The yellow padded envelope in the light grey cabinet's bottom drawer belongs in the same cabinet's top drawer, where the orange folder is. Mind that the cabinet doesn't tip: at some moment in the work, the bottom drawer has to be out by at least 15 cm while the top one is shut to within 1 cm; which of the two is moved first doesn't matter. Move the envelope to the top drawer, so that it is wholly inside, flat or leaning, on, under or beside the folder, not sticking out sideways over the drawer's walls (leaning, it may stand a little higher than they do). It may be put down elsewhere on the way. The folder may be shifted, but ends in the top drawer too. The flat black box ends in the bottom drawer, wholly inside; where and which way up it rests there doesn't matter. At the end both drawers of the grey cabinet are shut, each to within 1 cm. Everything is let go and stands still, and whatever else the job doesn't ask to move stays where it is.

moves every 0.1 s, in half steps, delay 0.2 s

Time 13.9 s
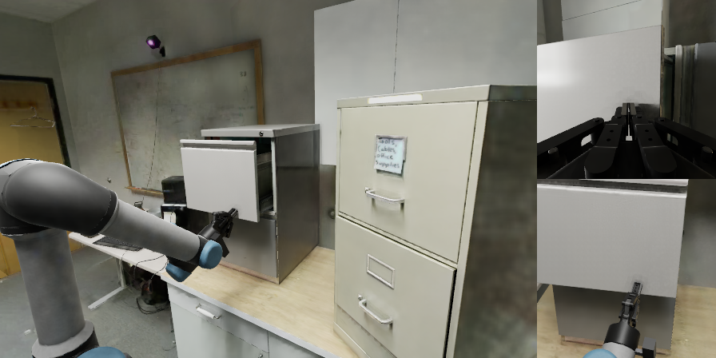C513 R464585504556458571522591536001

R518496524
R517496526
R519498527
R519498528
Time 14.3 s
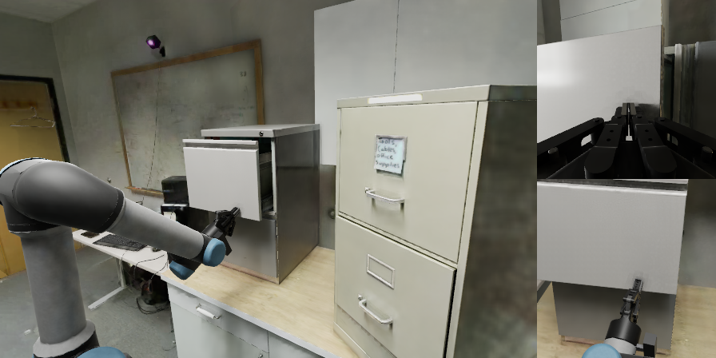C513 R466585507556458571522591536001

R521498529
R521498529
R521498529
R519498528
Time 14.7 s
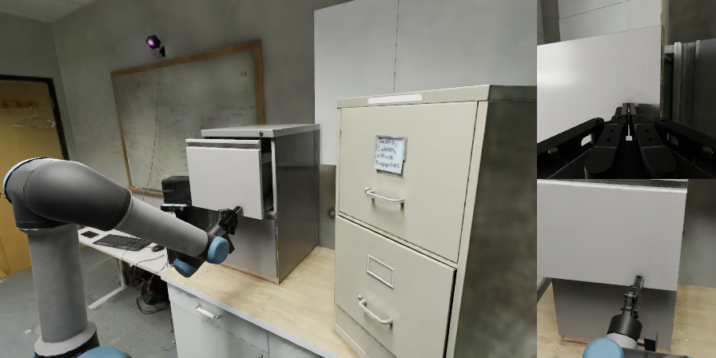C513 R468585510556458571522591536001

R519498528
R518498524
R518498524
R518498524
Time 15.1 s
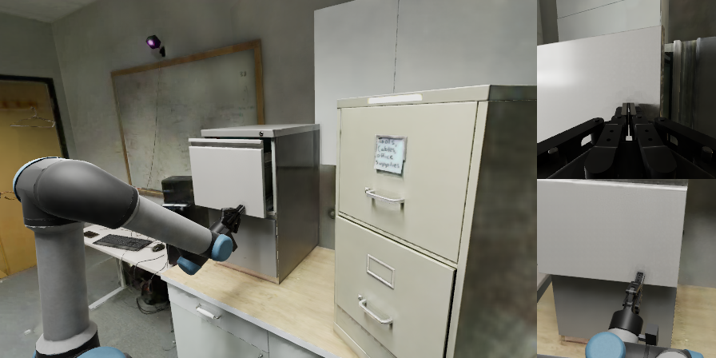C513 R470585514556458571522591536001

R517498526
R519498527
R519498527
R521498529
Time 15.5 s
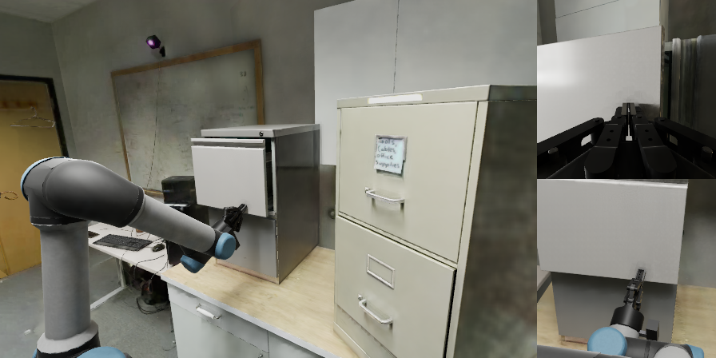C513 R472585516556458571522591536001

R521498529
R521498529
R521498529
R519498528
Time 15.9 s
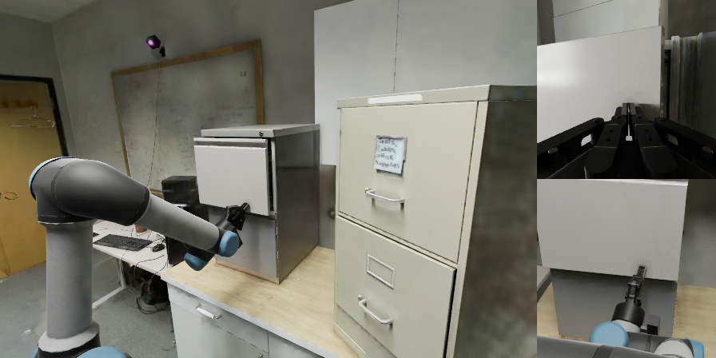C513 R474585520556458571522591536001

R518498524
R515498521
R514498517
R512498516
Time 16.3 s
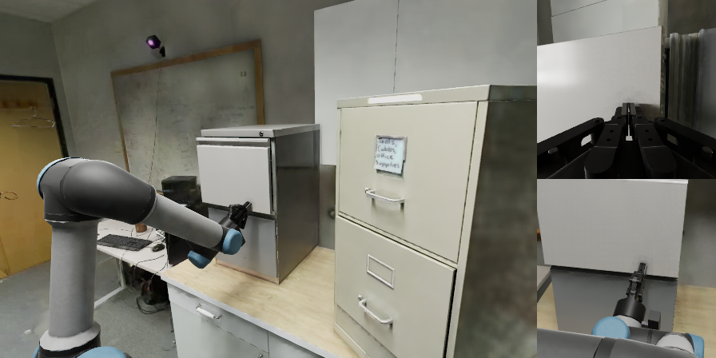C513 R476585523556458571522591536001

R511498514
R511498514
R511498514
R511498514
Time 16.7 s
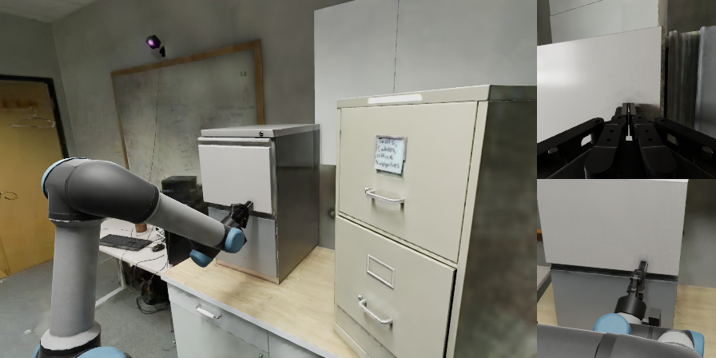C513 R477585525556458571522591536001

R511498514
R511498514
R511498514
R511498514
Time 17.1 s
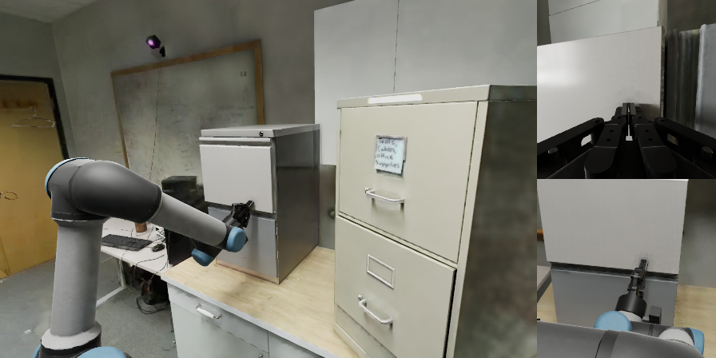C513 R478585526556458571522591536001

R511498514
R511498514
R511498514
R511498514
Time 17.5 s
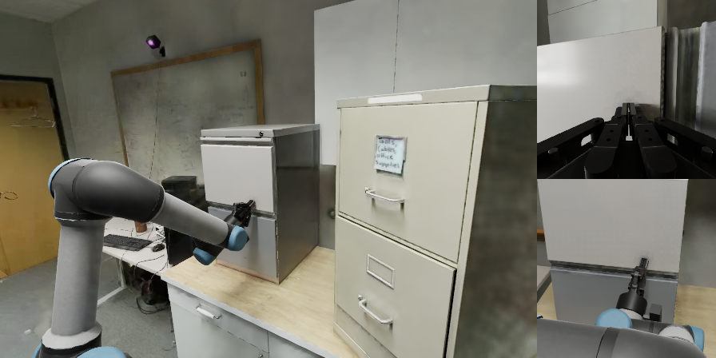C513 R479585528556458571522591536001

R511498514
R511498514
R511498514
R500500500
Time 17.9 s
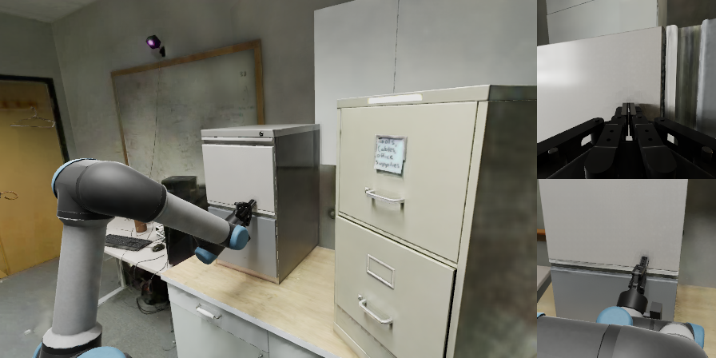C513 R480585530556458571522591536001

hold
R499500498
R497500495
R497500495
R497500495
R496498493500500500540
R494498492500500500540
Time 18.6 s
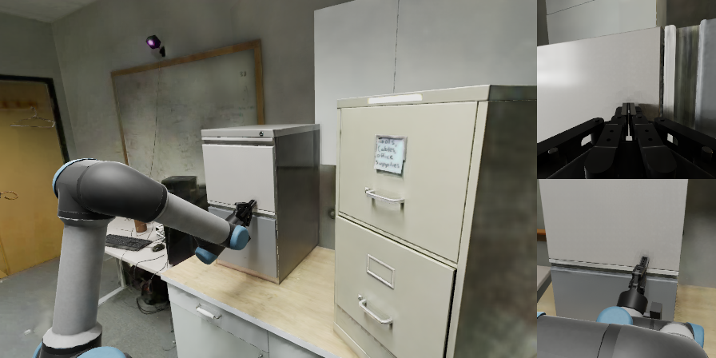C513 R480586529557458571522591536001

R493498489500500500540
R493498489500500500540
R495498490500500500540
R495498490500500500540
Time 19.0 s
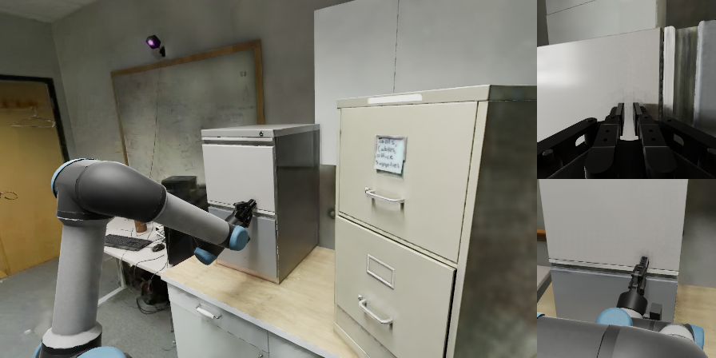C513 R479586528557459571522591536027

R494498492500500500540
R494498492501500498540
R494498492501500498536
R494498492501500498523
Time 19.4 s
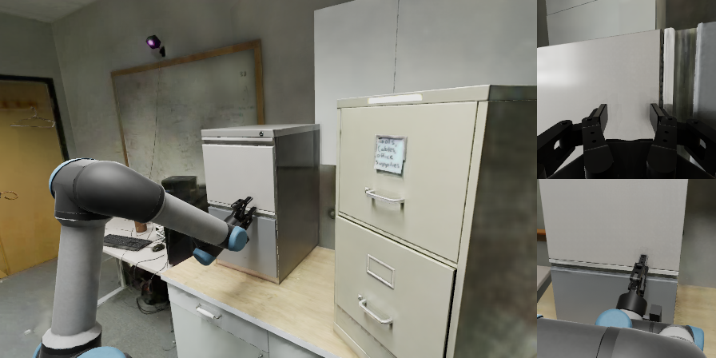C513 R479586528557459571522591535062

R494498492502500501509
R496498493
R496498493
R494498492
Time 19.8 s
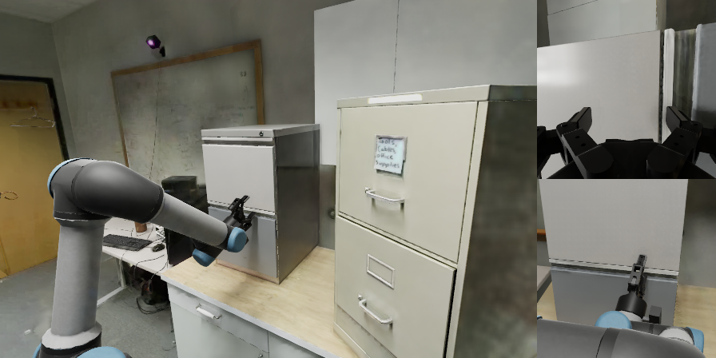C513 R478586527557459571522591535085

R494496492
R495496494
R497496495
R497496497
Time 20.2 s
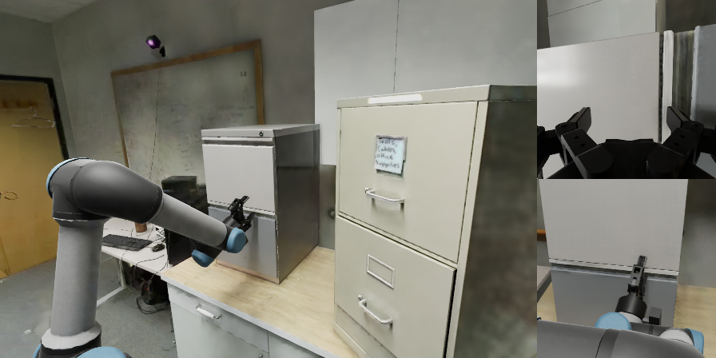C513 R478586526557459571522591536085

R499496498
R498496499
hold
R495504496
R487520488499500498500
R482526484
R483524487
R488518490
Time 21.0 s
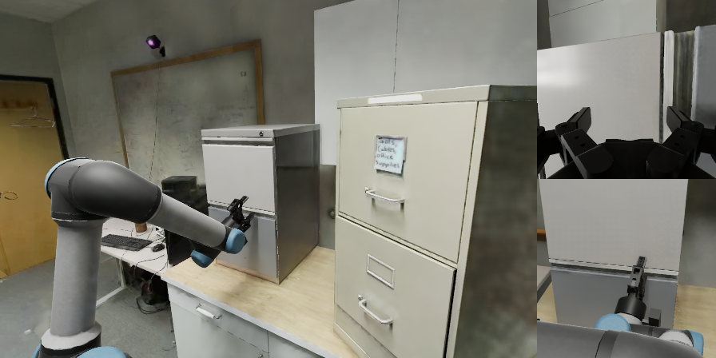C513 R477587525557458571522591536085

R493510496
R496506499
R498504499
hold
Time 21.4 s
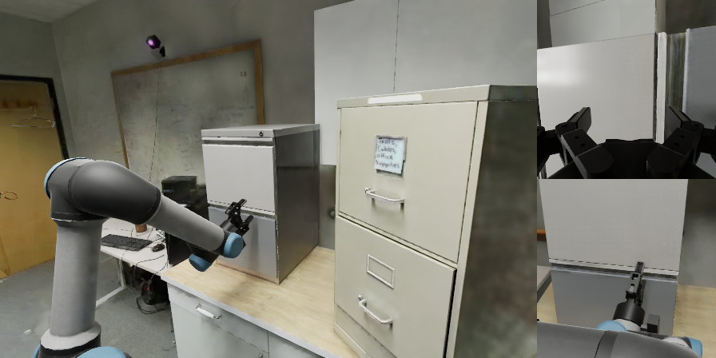C513 R476589524556458571522591536085

hold
R506506508
R511508514
R515510519
R517506522
R517502522
R517498520
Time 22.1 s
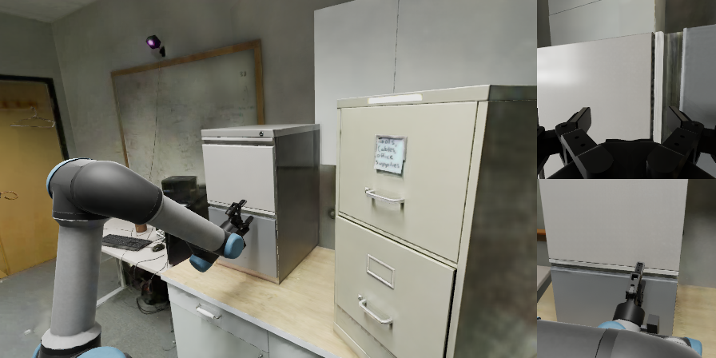C513 R476590525556458571523591535085

R518498518
R518496518
R518496516
R515498513
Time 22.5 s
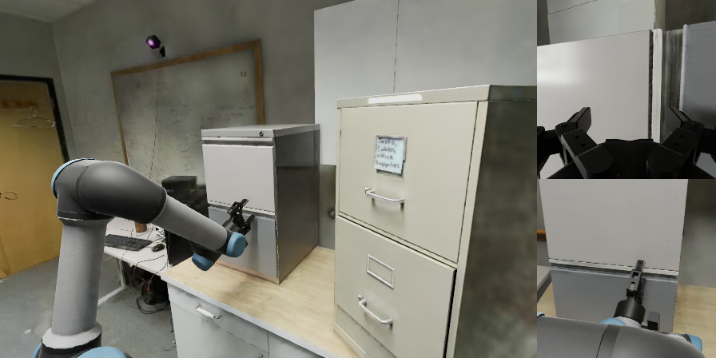C513 R478589527556458571523591536085

R513498512
R513498512
R513498512
R513498512
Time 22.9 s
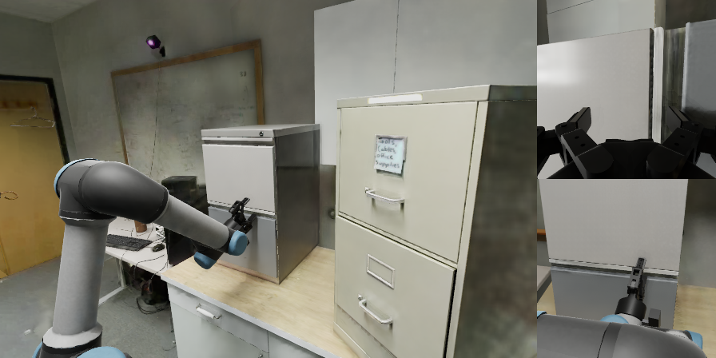C513 R479589528556458571523591536085

R514498510
R512498510
R512500510
R510494507
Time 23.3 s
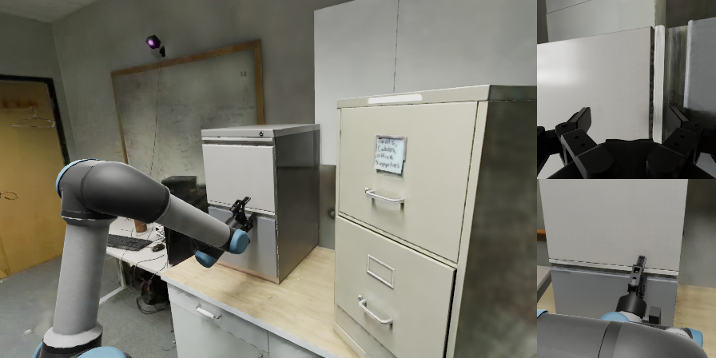C513 R480588530556458571523591536085

R509490505
R508486502
R506482502
R506484502
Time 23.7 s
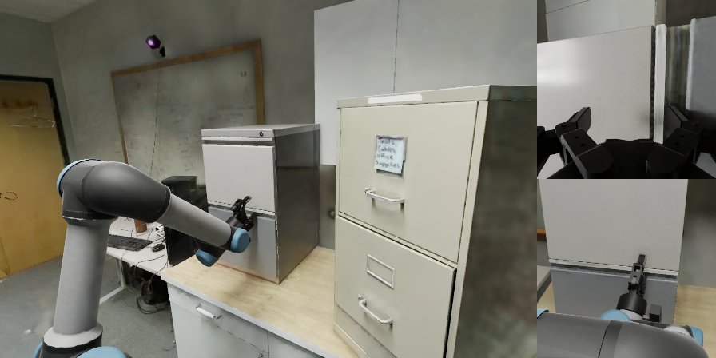C513 R480588530556458571523591535085

R506486502
R504488501
R504488499
R504488499
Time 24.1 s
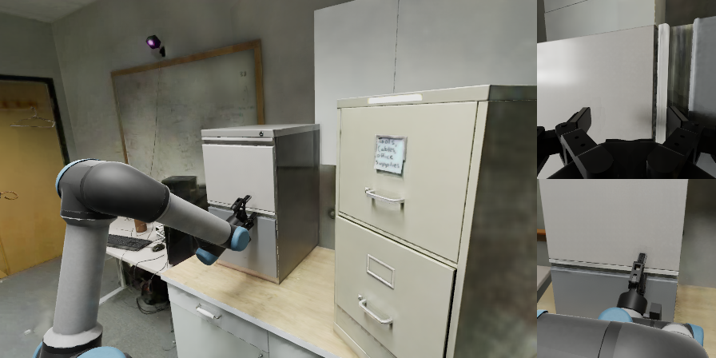C513 R480587531556459572522591535085

R504488499
R504490499
R504490499
R500490494
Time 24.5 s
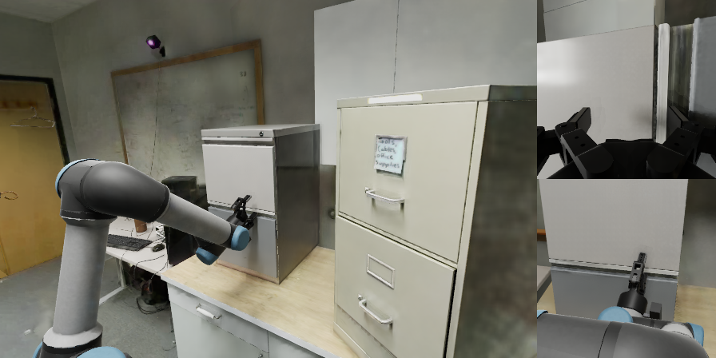C513 R480587531556459572522591535085

R496492486
R491492481
R488492476
R484492470
R480492463
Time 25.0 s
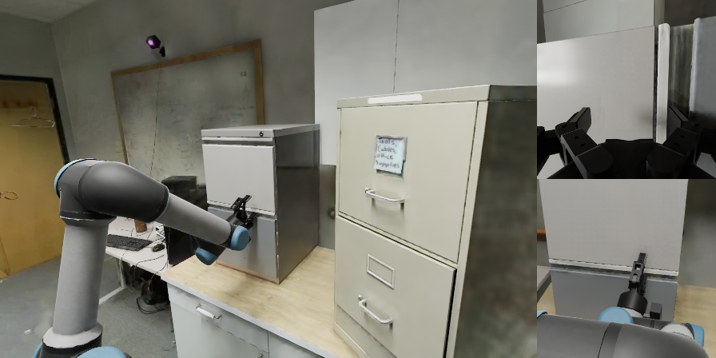C513 R480587530556459572522591534085

R476492460
R476492455
R474492455
R474492455
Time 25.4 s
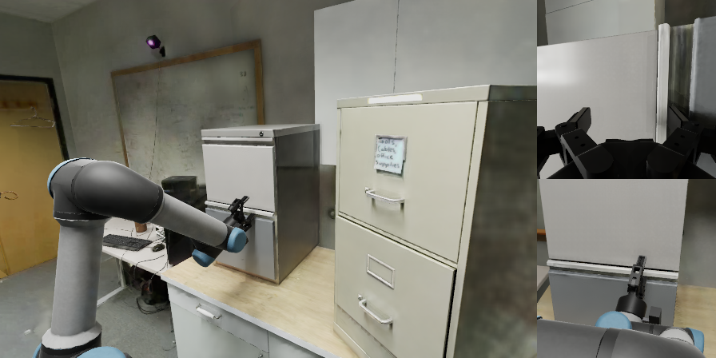C513 R477587526556459572522591534085

R474494453
R474494453
R474494453
R474494453
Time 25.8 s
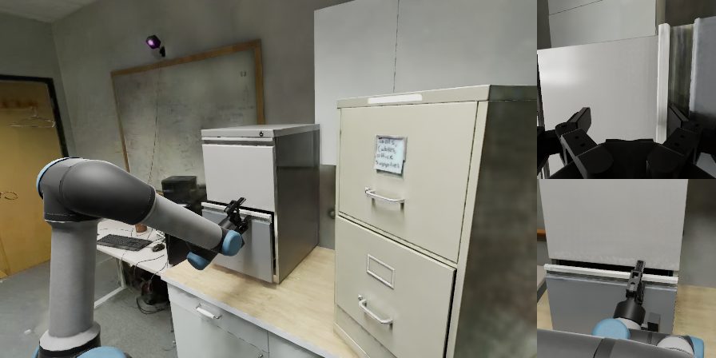C513 R474587521556459572522591534085

R474494453
R474494453
R474494453
R474494455
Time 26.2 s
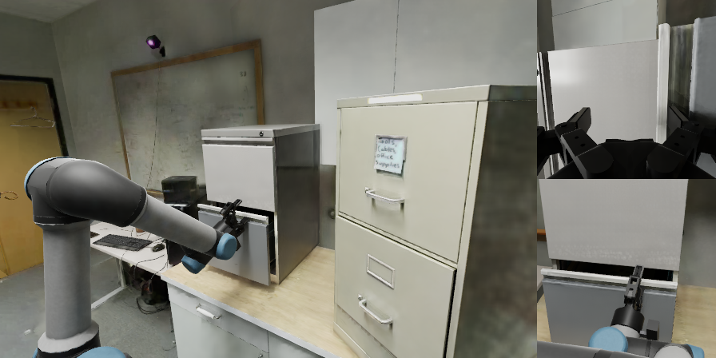C513 R471587516556459572522591535085

R474494455
R474494455
R474494453
R474494453
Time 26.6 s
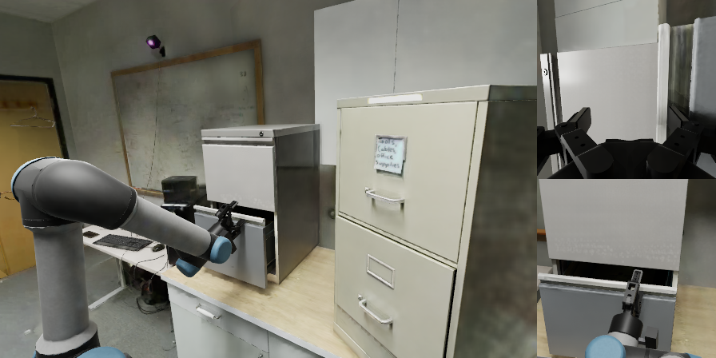C513 R468587511556459572522591535085

R474494453
R474494453
R474496453
R474496455
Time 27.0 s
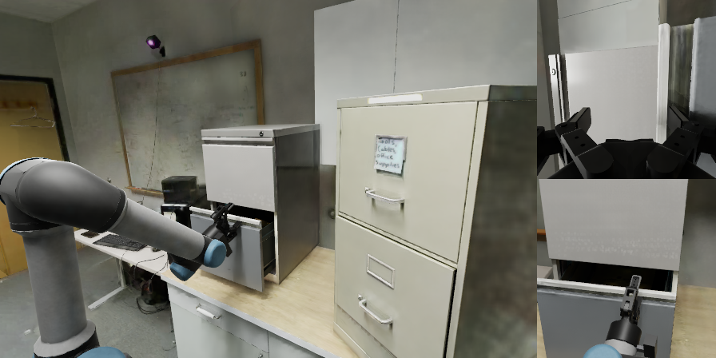C513 R465587505556459572522591535085

R474496455
R474496455
R474496453
R474496453
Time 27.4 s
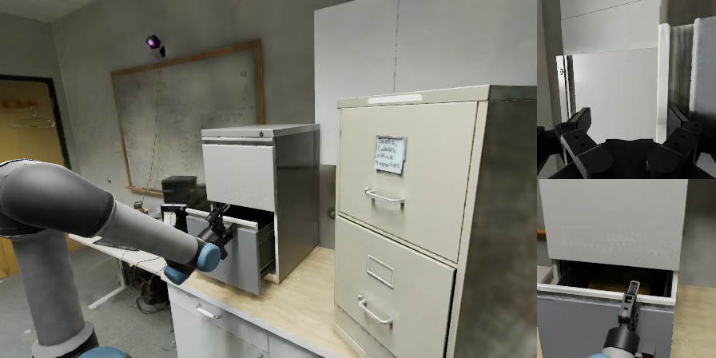C513 R461587500556459572522591535085

R474496453
R474496455
R474496455
R474496455
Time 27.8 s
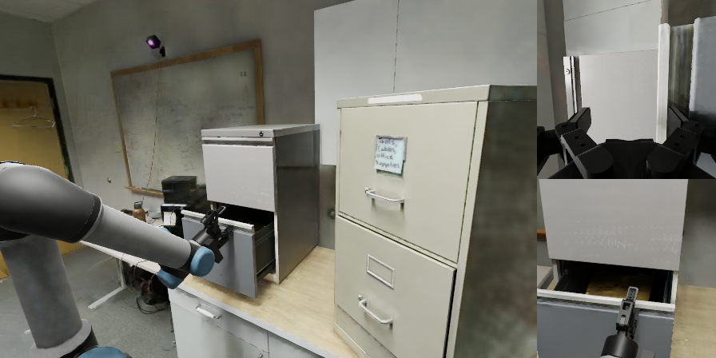C513 R458587495556459572522591535085

R474496455
R474496455
R474498455
R474498453
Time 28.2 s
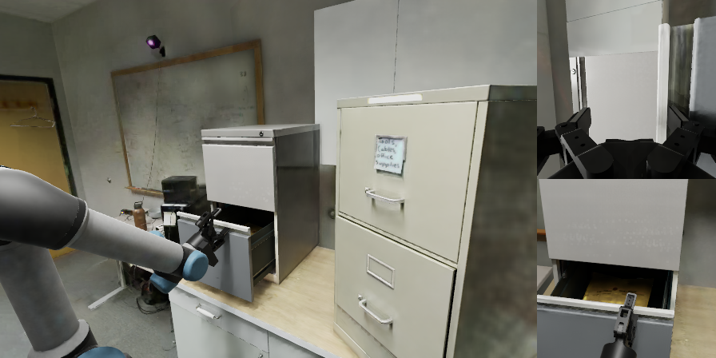C513 R455587490556459572522591535085

R474498455
R474498455
R474498455
R474498455
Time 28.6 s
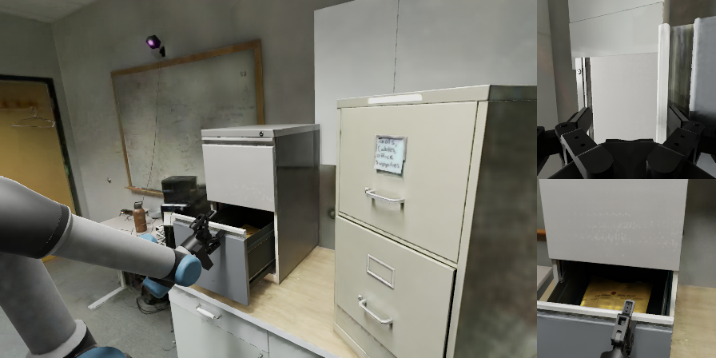C513 R452587485556459572522591535085

R474498455
R474498455
R474498455
R474498455
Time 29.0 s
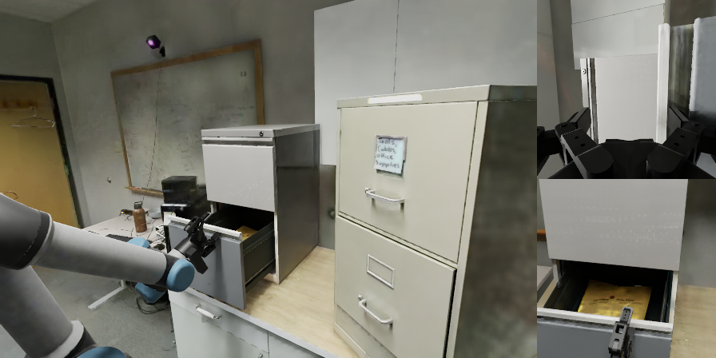C513 R449587480556459572522591535085

R474498455
R474498455
R474498455
R476500455
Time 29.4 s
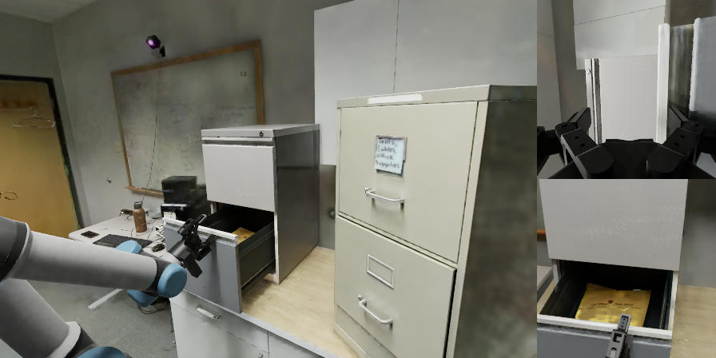C513 R446587476556459572522591535085

R476500455
R476500455
R476500455
R481504465
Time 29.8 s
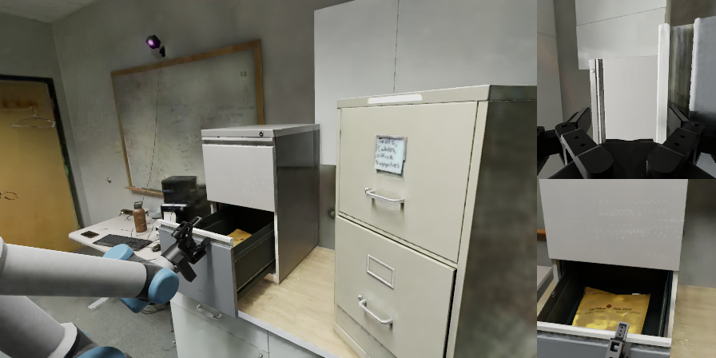C513 R442587470556459572522591535085

R488510478
R495514488
R500520494
R495524488
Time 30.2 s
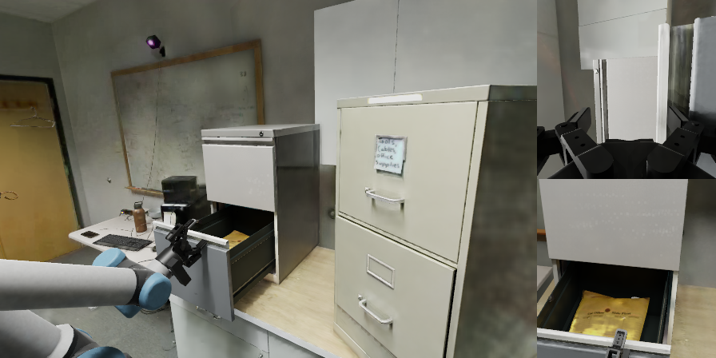C513 R440587466556458572522591536085

R487528481
R481532473
R479530473
R476526470
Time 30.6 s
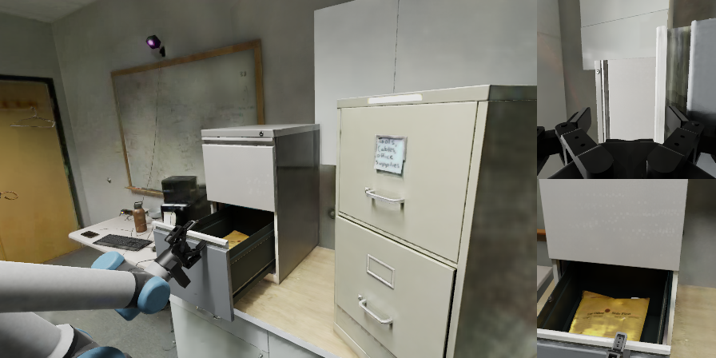C513 R439588465556457571523590536085

R474522467
R477520470
R477514472
R479508473
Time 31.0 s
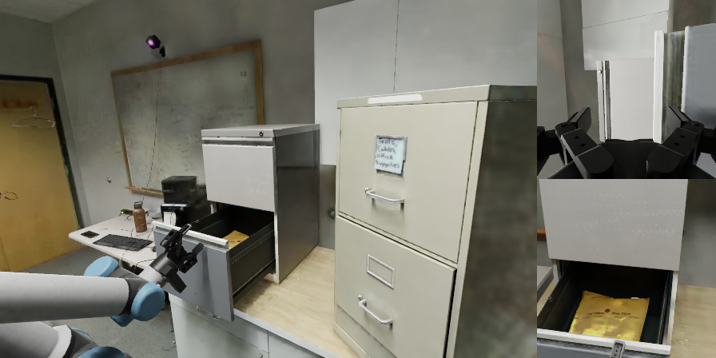C513 R437589461556457571523590537085

R483500480
R487492486
R492488491
R495482494
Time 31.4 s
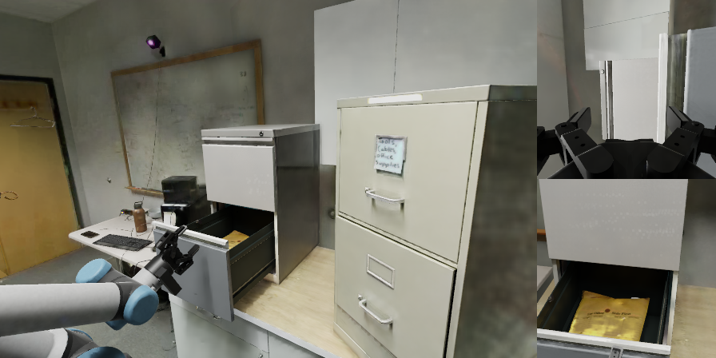C513 R435588458556457571523590537085

R497478497
R497476497
R488468505492498506500
R478458512487498509500
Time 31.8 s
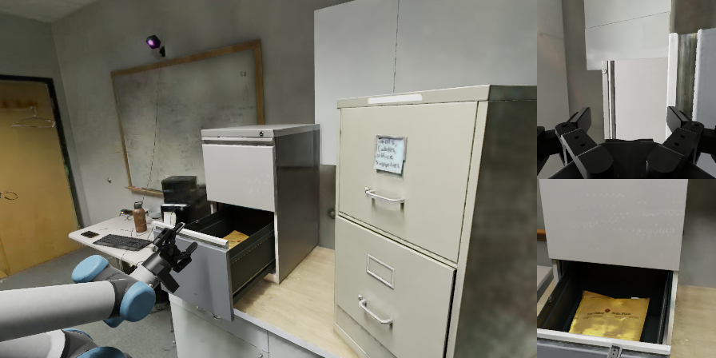C513 R434585457556457571523590536085

R469450520483498514500
R463444525478500517500
R457442539471502521500
R451442552465504525500
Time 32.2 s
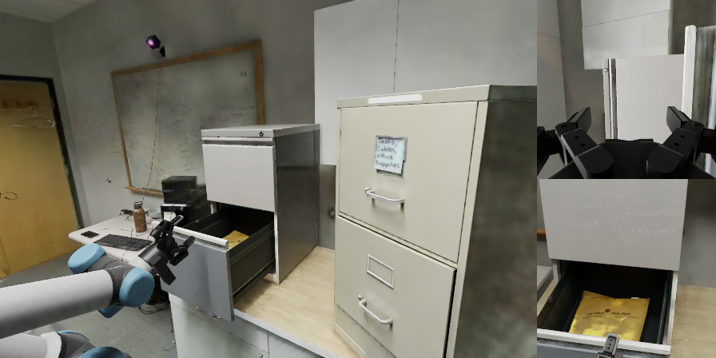C513 R432578459557462573520592533085

R458460558463506525500
R464476558466506523500
R473494557469506520500
R478504554472506517500
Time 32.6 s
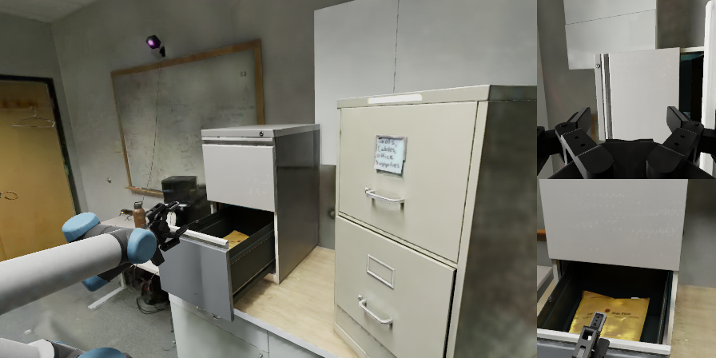C513 R427570465562477575511597521085

R484510547477506514500
R486514546477506514500
R486516546477506514500
R488516549477506514500
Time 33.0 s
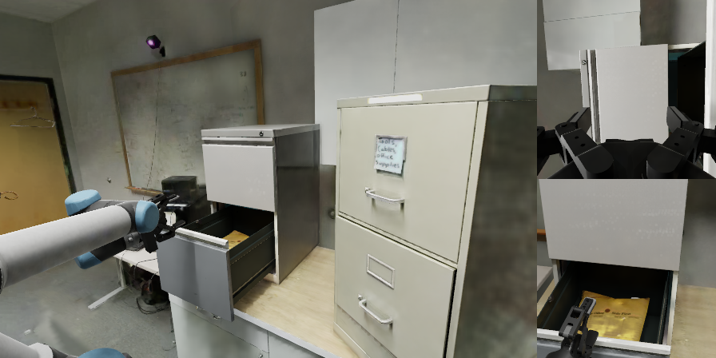C513 R425569470565489575504599511085

R487516550477506514500
R486516546479506515500
R488516547479506515500
R488516547476506516500
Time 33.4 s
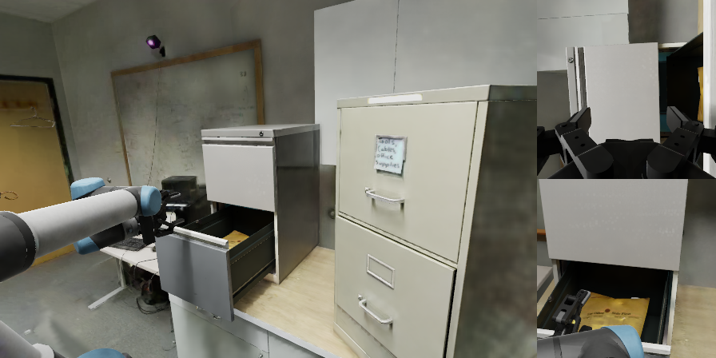C513 R424569476567499574499600503085

R488518547476506516500
R488518549476506518500
R490518541480504513500
R492518541478502517500
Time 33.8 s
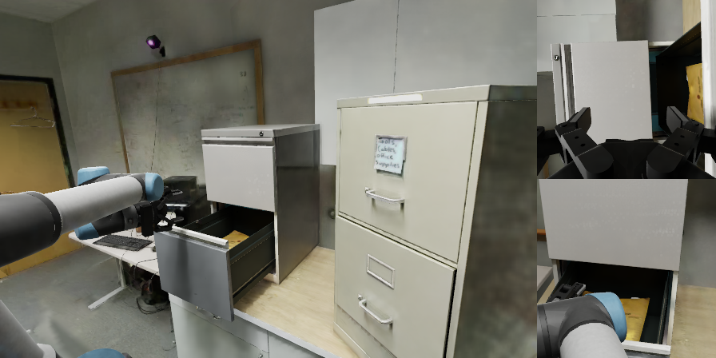C513 R423570481569508572493600496085

R494518542476502518500
R495520544473500521500
R495520538476500518500
R499522539473498521500
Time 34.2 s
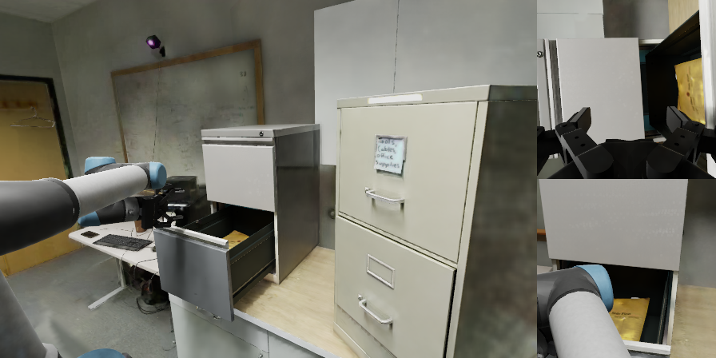C513 R422570486569520570485598487085

R505522539470496524500
R506522535472496523500
R513526533467494526500
R519528533464490531500
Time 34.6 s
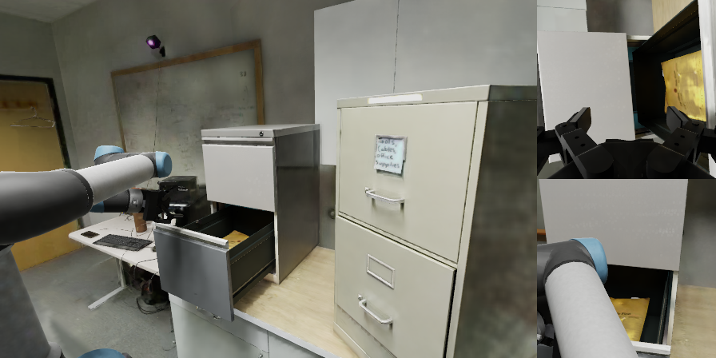C513 R422571491566533568476595477085

R515526525470492524500
R520528525467490528500
R522528523464488529500
R519526520470490524500
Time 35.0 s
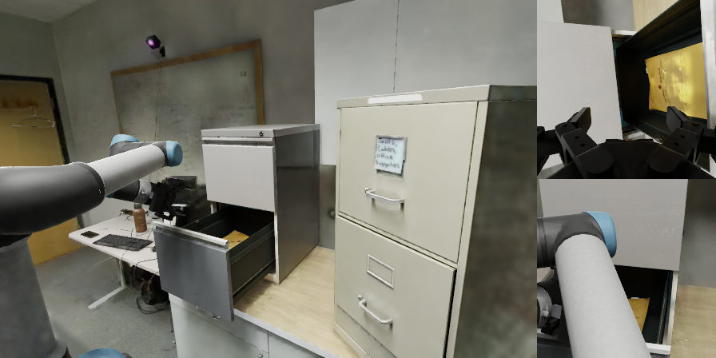C513 R424573494559547565467588465085

R519526520470490524500
R519526520470490524500
R520524518470490523500
R520524518468490522500
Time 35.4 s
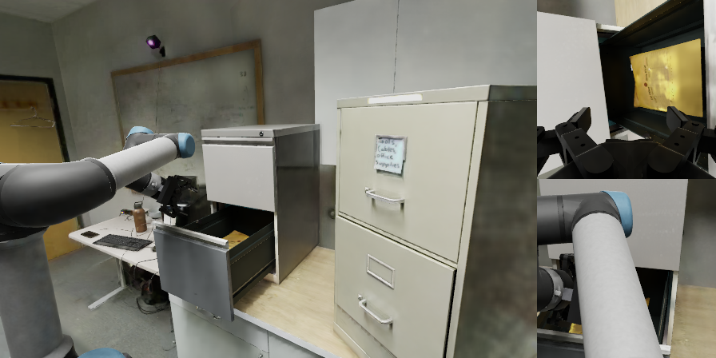C513 R427574497551561561461580454085

R518524518468490522500
R518524518471490521500
R516524515473490519500
R514524515474492517500
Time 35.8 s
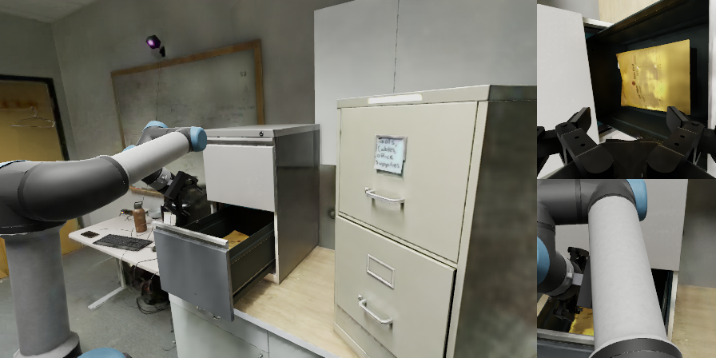C513 R429575499543572555456570444085

R513522514476492516500
R511522512477494514500
R511520512480494513500
R509520511481494513500
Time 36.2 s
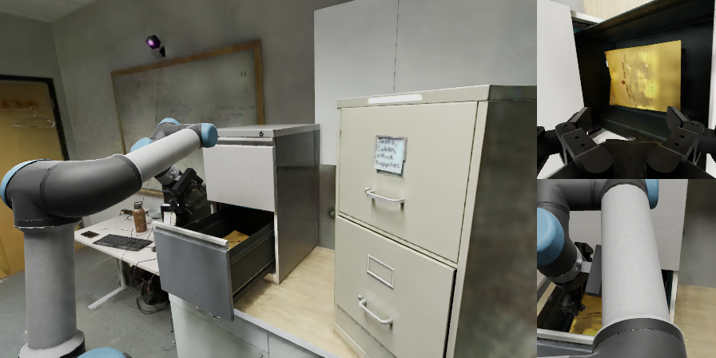C513 R431576500536579550454561436085

R510520509482494511500
R508518509485496510500
R506518508487496509500
R506518508487496509500
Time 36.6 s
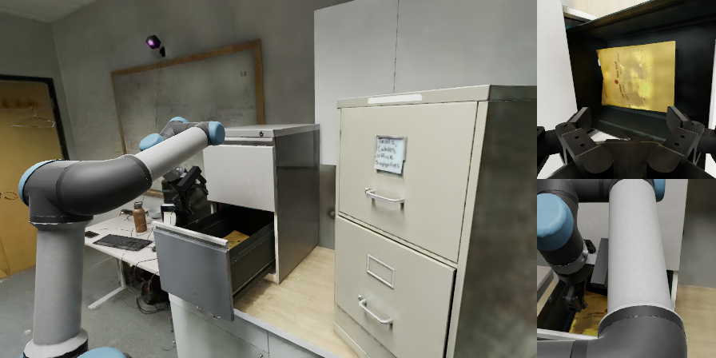C513 R432577501531583545452555432085

R507518506488496507500
R505518506488496507500
R505518506488496507500
R505518506488496507500
